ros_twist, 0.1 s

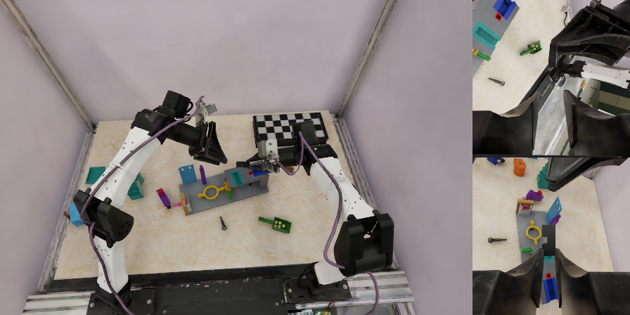R 332 -115 264, 10 96 -28, 92 1 39, 18. L 330 -23 305, -2 -82 -57, -37 -52 77, 37. Camera -131 -43 983, 56 -3 -83, -6 -100 0

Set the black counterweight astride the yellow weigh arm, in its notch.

right_twist: {linear: {x: -0.001, y: 0.004, z: 0.005}, angular: {x: -0.01, y: -0.03, z: 0.04}}
right_gripper: {position: 0.000}
left_twist: {linear: {x: 0.001, y: -0.001, z: 0.009}, angular: {x: 0.00, y: -0.04, z: 0.03}}
left_gripper: {position: 0.037}
